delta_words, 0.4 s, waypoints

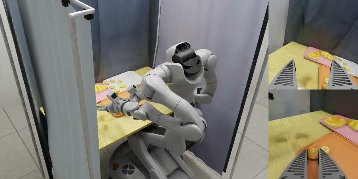R -116 1205 1522, -81 58 -6, -8 0 100, 35. L -196 1051 1411, -61 34 72, 65 -31 69, 119. Camera 1235, 0 56 83, 100 0 0

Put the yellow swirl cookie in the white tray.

R right 40 up 31 away 148 cw 17 tipleft 1 close 3 L close 1
